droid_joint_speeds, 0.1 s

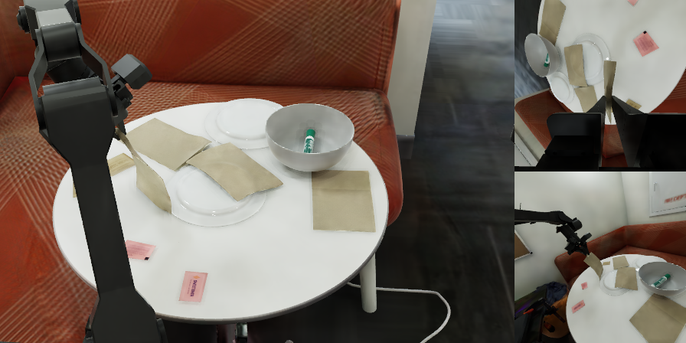R joints 23 127 112 -68 24 161, 449 117 169, 26 -32 -91, -59 69 -41, 6. Camera -437 -162 790, 79 5 -62, 6 -100 0

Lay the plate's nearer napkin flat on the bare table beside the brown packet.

[0.12, -0.05, -0.14, 0.04, -0.02, 0.13, 1.00]
